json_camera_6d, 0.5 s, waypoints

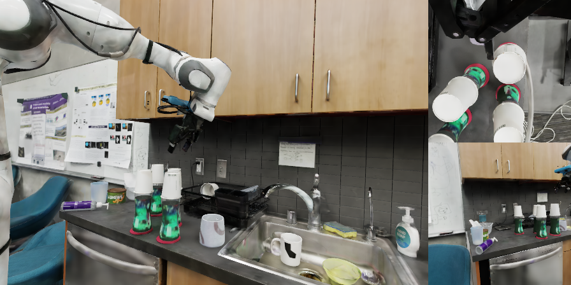R -135 32 760, -48 83 27, -46 2 -89, 82. Camera 499, 4 -100 0
{"arm": {"position": [-0.135, 0.032, 0.760], "rotation": [0.747, 0.552, -0.371, -0.456, 0.019, -0.890], "gripper": 0.082}}

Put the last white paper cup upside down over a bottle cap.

{"arm": {"position": [-0.137, 0.032, 0.751], "rotation": [0.738, 0.545, -0.399, -0.462, -0.023, -0.886], "gripper": 0.083}}
